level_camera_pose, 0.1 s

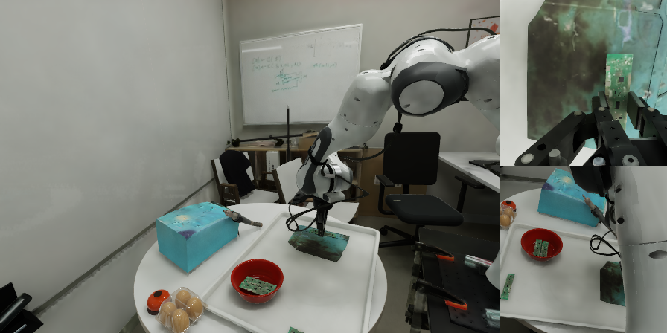R 267 536 875, 0 100 3, 43 -2 90, 26. Camera 590, -1 27 96, 100 5 0
R567634469500600503543498590026

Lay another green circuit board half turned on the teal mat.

R567638470500600500548500587000
